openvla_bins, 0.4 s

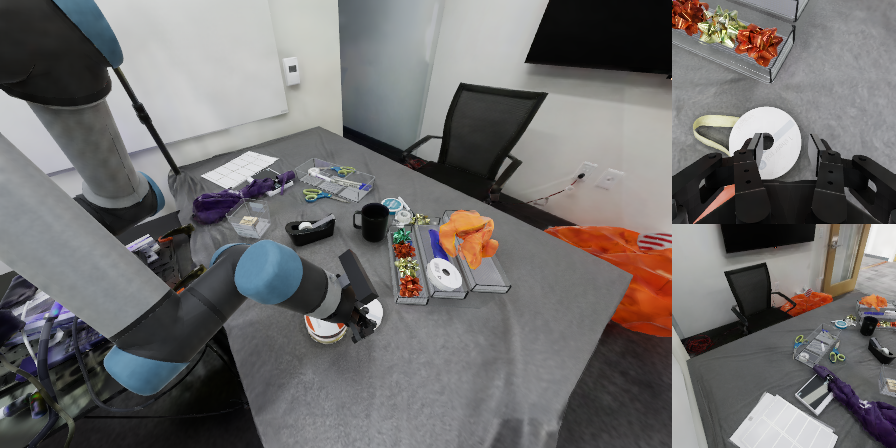R 61 192 488, 53 47 70, 34 64 -69, 42. Camera 537, -6 -74 -67

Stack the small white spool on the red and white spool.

135 137 139 128 128 128 126
